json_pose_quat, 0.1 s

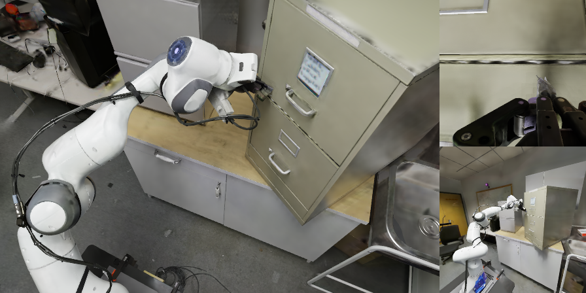R 737 -207 486, 59 -49 -64, 62 79 -4, 0. Camera 114 -339 1104, 50 23 -83, 44 -90 1
{"arm": {"position": [0.737, -0.207, 0.486], "rotation": [0.393, 0.289, 0.860, -0.153], "gripper": 0.000}}

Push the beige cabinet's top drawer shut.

{"arm": {"position": [0.740, -0.208, 0.487], "rotation": [0.395, 0.288, 0.860, -0.149]}}
